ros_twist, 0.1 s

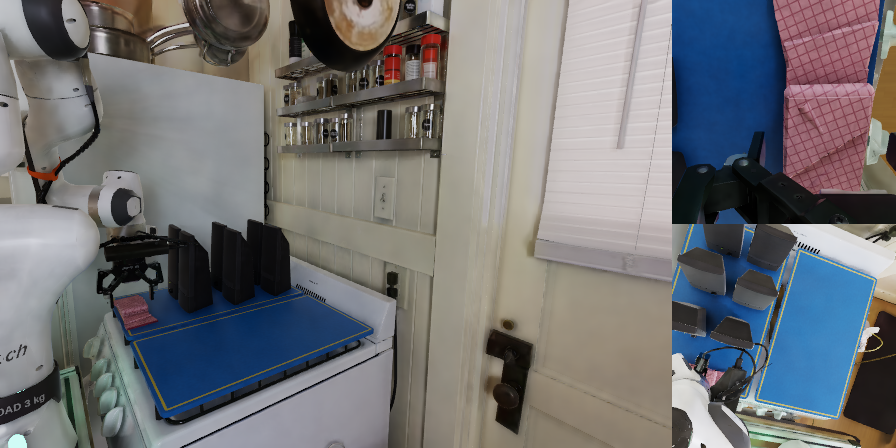R 220 360 65, 0 0 -100, -100 1 0, 87. Camera 72 -646 444, 63 75 -17, 77 -64 3

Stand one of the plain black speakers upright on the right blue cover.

twist: {linear: {x: -0.004, y: 0.000, z: 0.209}, angular: {x: 0.00, y: 0.00, z: 0.00}}
gripper: {position: 0.087}
